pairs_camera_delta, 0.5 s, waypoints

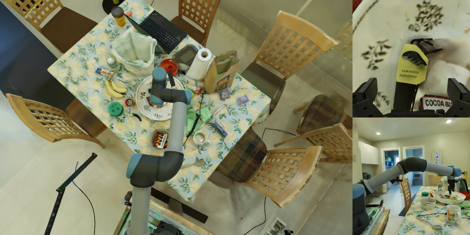R -95 -196 1383, -2 11 99, 28 96 -10, 85. Camera 1387, 0 -24 -97

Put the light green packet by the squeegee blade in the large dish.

position x=+144 y=+85 z=-38 rotation rx=+6.3 ry=-4.5 rz=-43.1 grip=+1
